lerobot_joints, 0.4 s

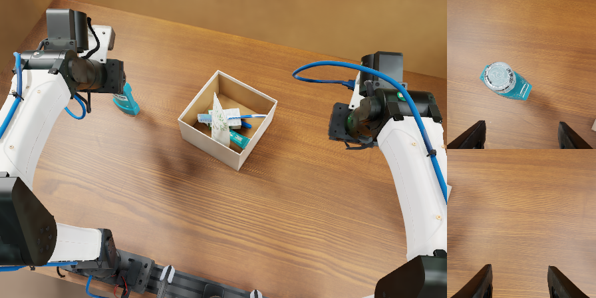R joints 12 94 85 -58 4 9, 378 -185 203, 38 1 -93, 4 -100 0, 42. L joints 15 82 70 -43 2 4, 364 342 212, 56 11 -82, 20 -98 1, 56. Camera -17 -22 823, 41 11 -90, 27 -96 1
{"right_j1.pos": 12.1, "right_j2.pos": 94.1, "right_j3.pos": 84.5, "right_j4.pos": -58.1, "right_j5.pos": 3.9, "right_j6.pos": 8.5, "right_grip.pos": 43, "left_j1.pos": 14.8, "left_j2.pos": 82.1, "left_j3.pos": 69.6, "left_j4.pos": -42.6, "left_j5.pos": 2.4, "left_j6.pos": 3.8, "left_grip.pos": 58}

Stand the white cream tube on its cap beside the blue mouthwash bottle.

{"right_j1.pos": 12.1, "right_j2.pos": 94.1, "right_j3.pos": 84.5, "right_j4.pos": -58.1, "right_j5.pos": 3.9, "right_j6.pos": 8.5, "right_grip.pos": 43, "left_j1.pos": -16.4, "left_j2.pos": 74.9, "left_j3.pos": 70.5, "left_j4.pos": -51.7, "left_j5.pos": -25.7, "left_j6.pos": -34.8, "left_grip.pos": 57}
